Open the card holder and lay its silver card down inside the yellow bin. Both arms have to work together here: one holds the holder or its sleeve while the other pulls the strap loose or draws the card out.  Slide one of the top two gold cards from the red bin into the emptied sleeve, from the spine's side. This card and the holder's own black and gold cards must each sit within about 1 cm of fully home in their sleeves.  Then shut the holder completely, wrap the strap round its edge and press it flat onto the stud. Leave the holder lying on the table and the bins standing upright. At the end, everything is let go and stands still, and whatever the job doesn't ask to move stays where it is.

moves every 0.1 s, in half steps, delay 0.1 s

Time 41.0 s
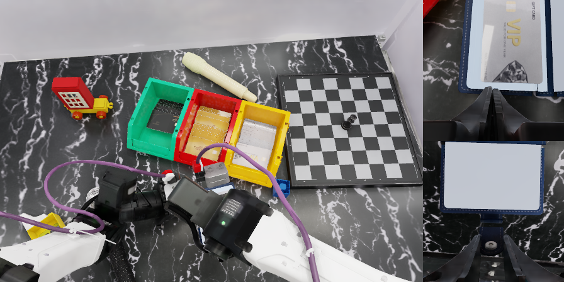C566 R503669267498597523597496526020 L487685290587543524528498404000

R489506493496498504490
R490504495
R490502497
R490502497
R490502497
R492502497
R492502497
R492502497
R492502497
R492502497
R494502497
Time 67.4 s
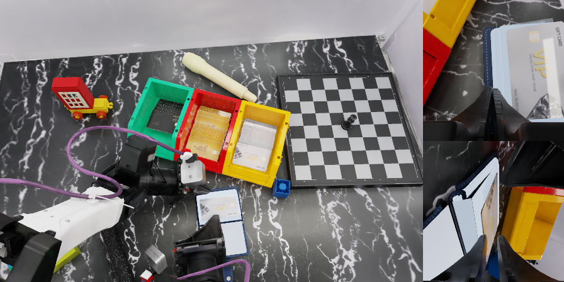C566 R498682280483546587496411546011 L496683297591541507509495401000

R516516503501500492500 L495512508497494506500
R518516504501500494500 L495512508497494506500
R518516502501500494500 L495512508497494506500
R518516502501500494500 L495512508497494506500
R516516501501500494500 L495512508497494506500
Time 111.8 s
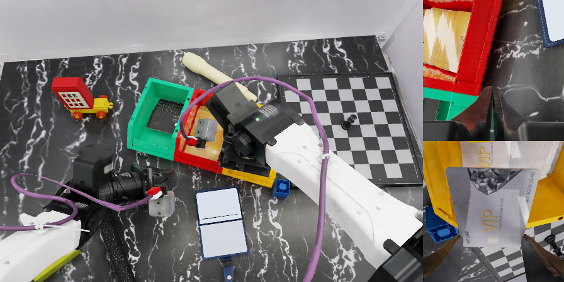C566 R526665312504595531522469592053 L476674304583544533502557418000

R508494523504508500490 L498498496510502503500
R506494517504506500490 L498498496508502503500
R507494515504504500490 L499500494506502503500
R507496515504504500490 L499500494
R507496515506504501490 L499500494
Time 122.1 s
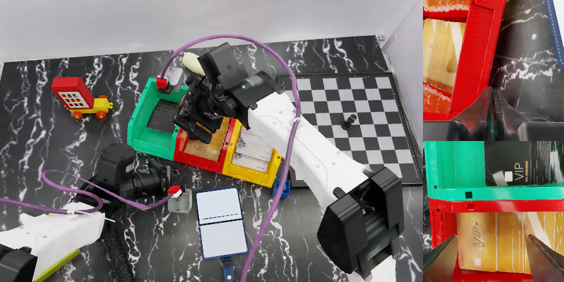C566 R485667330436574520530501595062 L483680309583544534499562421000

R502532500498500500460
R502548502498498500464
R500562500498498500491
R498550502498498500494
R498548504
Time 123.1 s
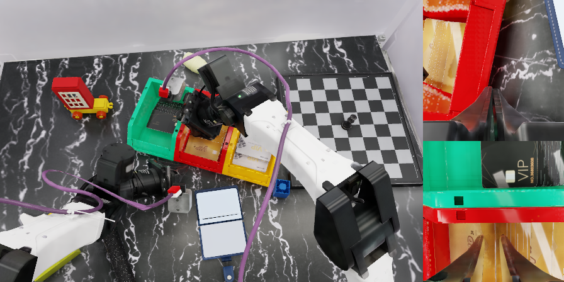C566 R485676330436574519530501595015 L483680309583544534499562421000

R500524500
R500528498
R500532498
R502536496
R502538496
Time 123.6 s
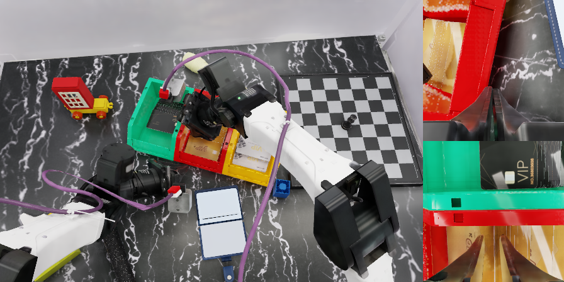C566 R485677331436574520530500595015 L483680309583544534499562421000

R503538494
R502532496
R502526496
R502522496
R502520496
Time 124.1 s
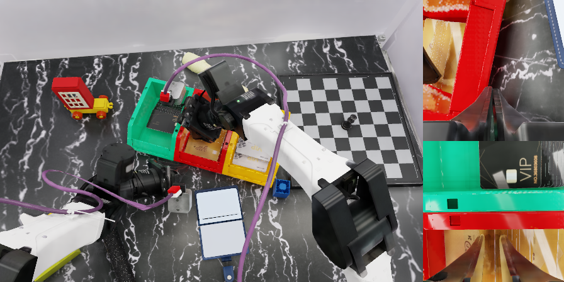C566 R485680331436574519530501595015 L483680309583544534499562421000

R502520496
R502518496
R502518496
R502514496
R502508498
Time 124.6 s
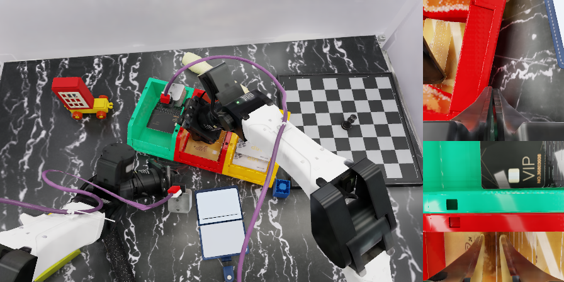C566 R485682330436574518529502596015 L483680309583544534499562421000

hold
R500496502
R500496502
R502496502
R502496502
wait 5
R499498494
R495500487
R494498481
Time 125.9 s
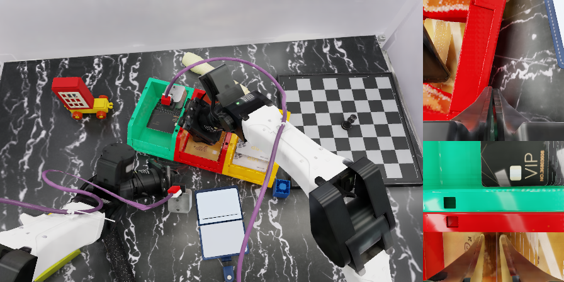C566 R485683330436575518529502596015 L483680309583544534499562421000

R492492479
R494486477
R496480476
R496476474
R495470469
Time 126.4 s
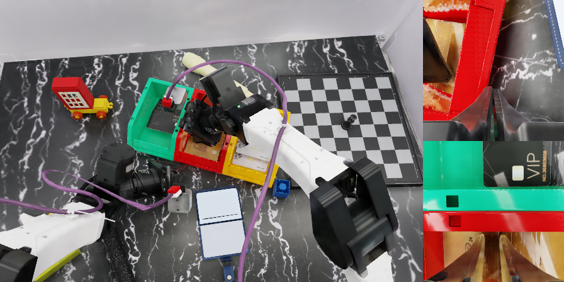C566 R485683329435574519529501596015 L483680309583544534499562421000

R493466467
R491462465
R488458461
R484456458
R482456454
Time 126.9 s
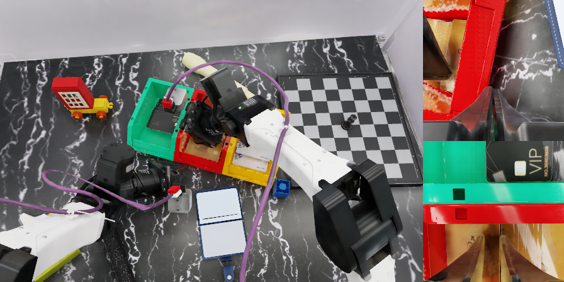C566 R486682328436574520529500596015 L483680309583544534499562421000

R482458452
R483464448
R481468448
R483474450
R484478456
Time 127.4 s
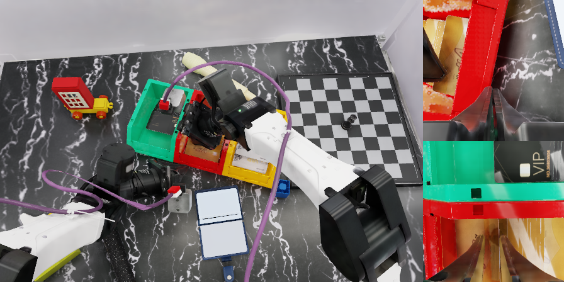C566 R485679326436574521529499596015 L483680309583544534499562421000

R486482460494498499500
R487484463494498499500
R488478473
R494474481
R497472492
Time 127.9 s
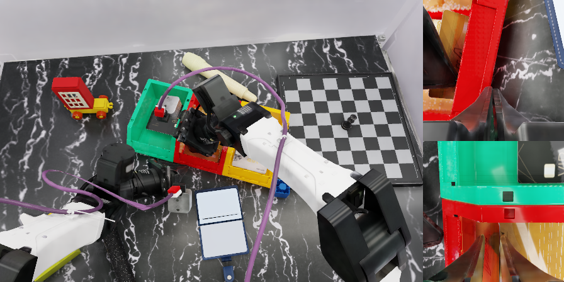C566 R483679321437575517528502596015 L483680309583544534499562421000

R498480500
R500492502
R500506502
R502512502
R502510502
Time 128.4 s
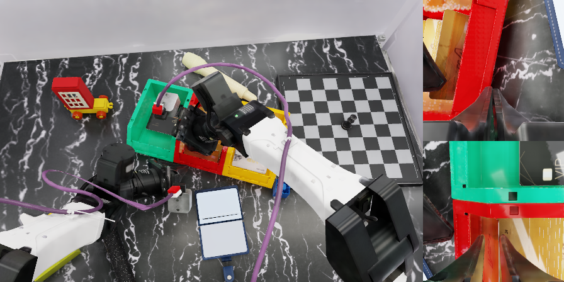C566 R483675320435574519529501596015 L483680309583544534499562421000

R502512502
R502510502
R500510502
R500510502
R502510502
R500510502
R500510500
R500510498
R498510496
R499512494
R498510496
R496508496
R496504500
R496502500
R496502500
R496502500
R496502500
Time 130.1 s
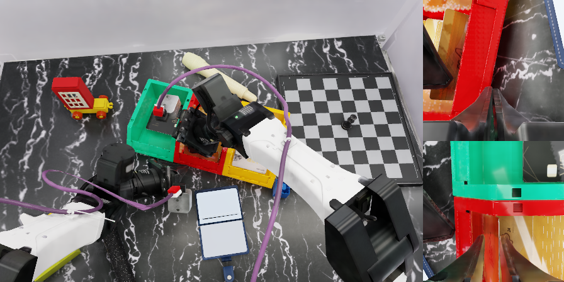C566 R483676320436575518529502596015 L483680309583544534499562421000

R494500501
R496498502
R496498502
hold
hold
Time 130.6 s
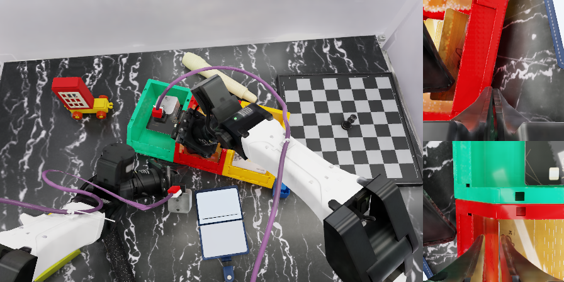C566 R483676320435574518528501596015 L483680309583544534499562421000

hold
R502500500500502500486
R502500500500502500486
R502500500500502500492
R504500500
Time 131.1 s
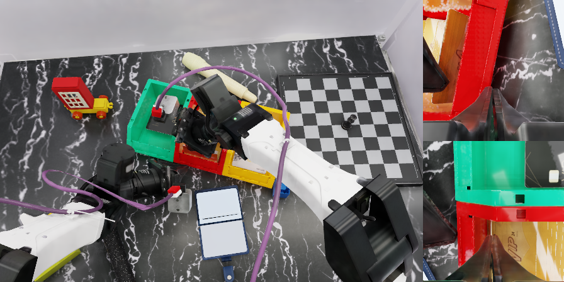C566 R482676320435574518528501596000 L483680309583544534499562421000

R504502500
R504502500
R504496500
R504492500
R504486500
R504482500
R504474498
R502466498
R502452498
R502438498
R500426500
R496414502
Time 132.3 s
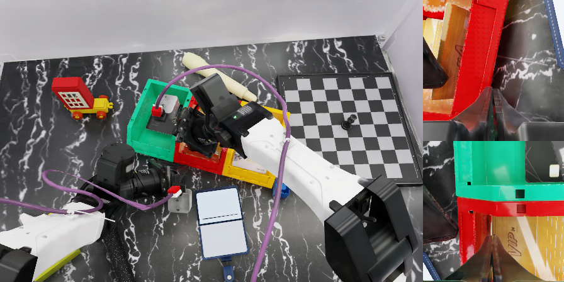C566 R483675319437575518529502596000 L483680309583544534499562421000

R496424502
R496438500
R496450498
R496452498
R494450501505498507500
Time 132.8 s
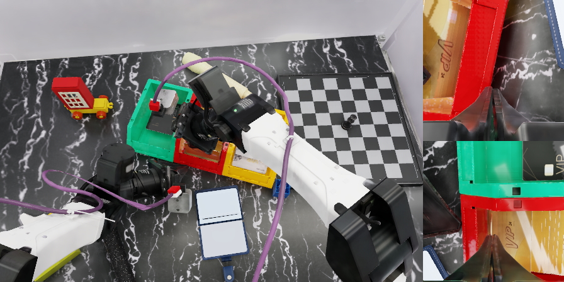C566 R483671319438576517530503595000 L483680309583544534499562421000

R494448503505498507500
R492450503505498507500
R492456503505498507500
R496470500504498504500
R498488496
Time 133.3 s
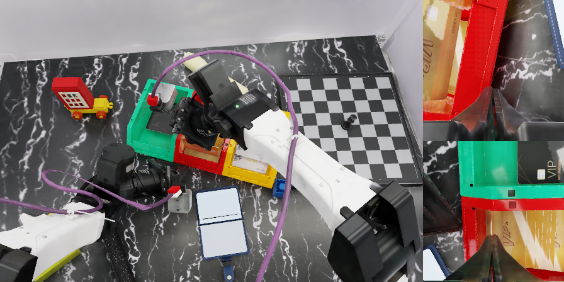C566 R483665320436575519530501596001 L483680309583544534499562421000

R498502496
R498510498
R498510498
R498508500
R498508500
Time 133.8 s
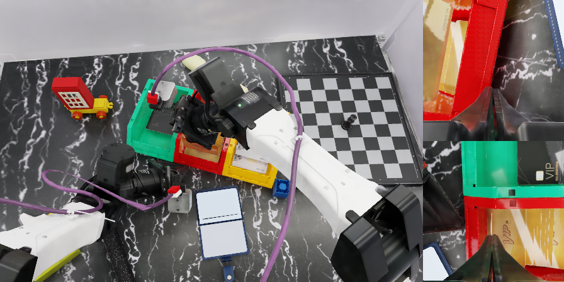C566 R483664319436574519529501596000 L483680309583544534499562421000

R498508500
R500508502
R500508502
R500508500
R500508500
R496490496 L492494495
R495472489 L483488490
R494446481 L476482482490500497500
R494430473 L473474471480498494500
R507438448508494497500 L473470469471498489500
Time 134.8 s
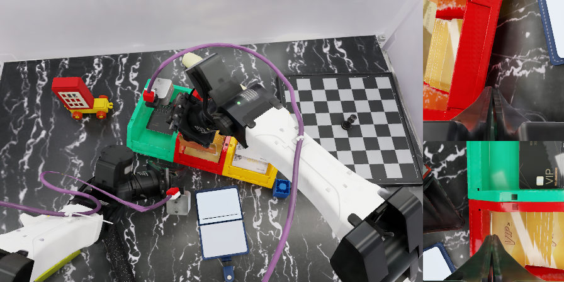C566 R481659319435574518528501596000 L482680307583545533499560420000

R521446430516488496500 L477476464461496488500
R536466411529482495500 L482486458453496486500
R538472411541476496500 L486488458449496485500
R527480450538482500500 L491486471461498488500
R522488462542480500500 L492478475463496486500
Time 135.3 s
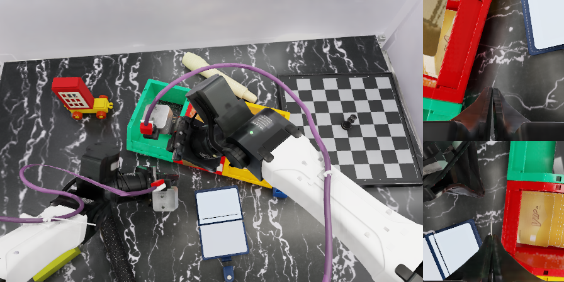C566 R485653302435574516517493598000 L478677302584547527505543410000

R521496464546478500500 L492472475463496486500
R536512441549474497500 L489468471457496484500
R535502429552472499500 L487464471456496482500
R520486462544480502500 L492468477465496485500
R517490467546482504500 L497472472465496485500
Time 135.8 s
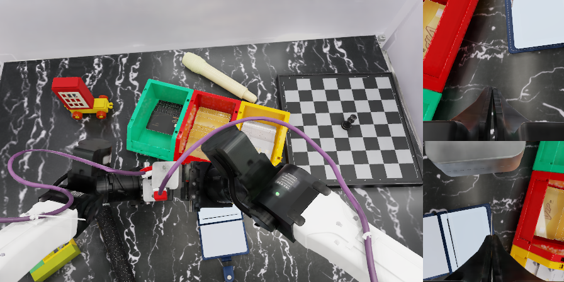C566 R490654288432571519500473596000 L475675298586547520510522403000

R519504468548484502500 L501474468461498484500
R527540452552486499500 L513478467463498485500
R523546452556488501500 L523480470465496487500
R512544475558496505500 L532486475475498490500
R507546493557504509500 L538492479483500490500
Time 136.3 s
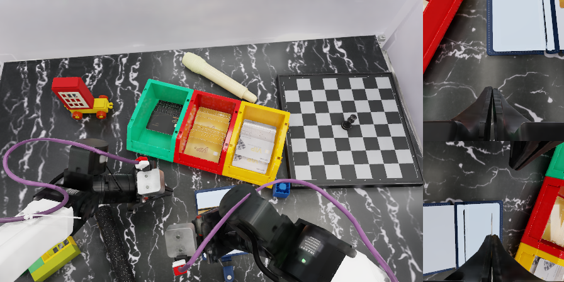C566 R494660275429565525486451586000 L476675294588545514515503401000

R504546500557508511500 L544496484491502493500
R504540502557510513500 L541502488497500494500
R503514512547510514500 L529504493
R500504516543512516500 L524508496
R500506518539512516500 L520508502
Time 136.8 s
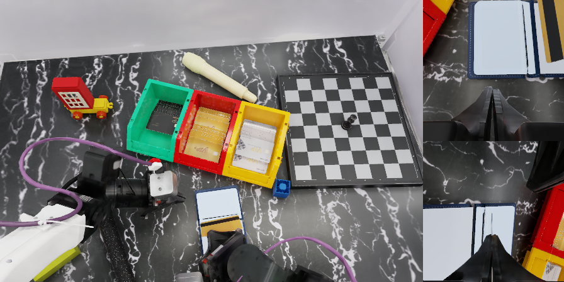C566 R495671269426556538484431571000 L483674290590543511513498401000

R507524507533510511500 L520512502
R514528503528510507500 L516514500
R513514509525510508500 L514518499
R511504511523512510500 L512518499
R513506509521510508500 L512520499
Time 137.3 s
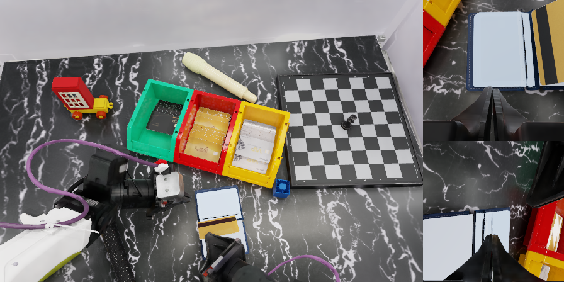C566 R494675268424547545487421560000 L486674290590542512513499401000

R518512506520510506500 L512520497
R520514504518510504500 L510520499
R520514504518510504500 L510520499
R520510506514510503500 L506520499
R519504510512510503500 L504518500
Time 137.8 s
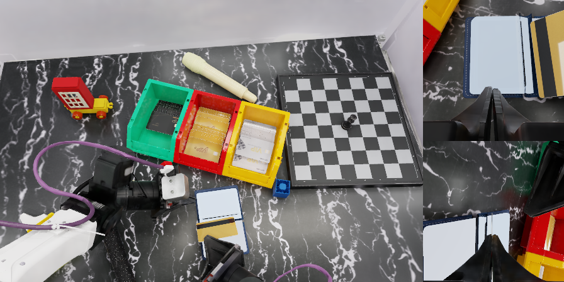C566 R493678267423541548489416554000 L488675290590542512514499401000

R521500512510510503500 L502516500
R521500510508510503500 L502516500
R523506508506510501500 L500516500
R524510506504508498500 L500516500
R522510506502508498500 L500514500
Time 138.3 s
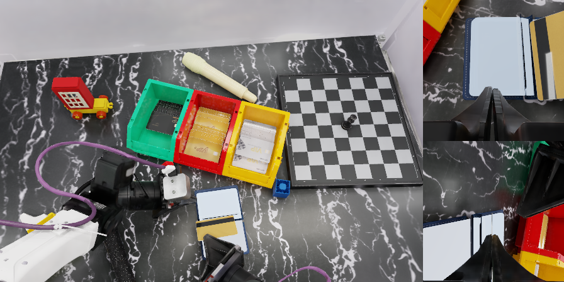C566 R494677268423538551492414551000 L489675290590542512514499401000

R512504505 L500510498
R504498504
hold
hold
hold
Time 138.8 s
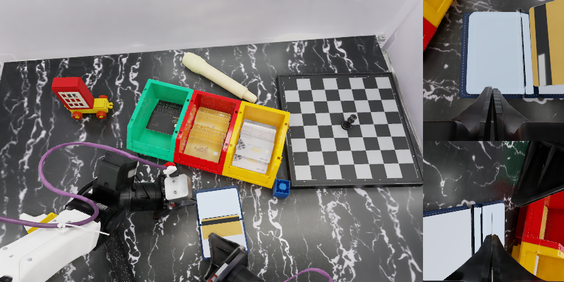C566 R496678269425537554493414550000 L489677289589543512515497401000

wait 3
L509502509
L519504516
L526508523
L531502531
L527492533
L521488534506498497500
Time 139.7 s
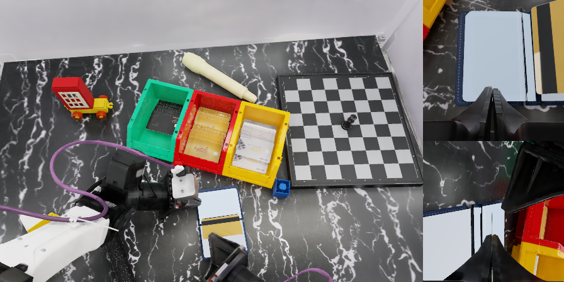C566 R496678269425537554493414550000 L492680290589544510514495401000

L517490530506498497500
L517494530
L516492526
L514494525
L512494525
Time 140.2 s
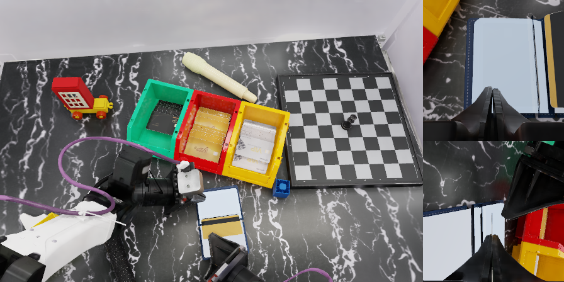C566 R496678269425537554493414550000 L494682293589544511515495401000

L512494525
L510492523
L506490519
L507492515
L505490514
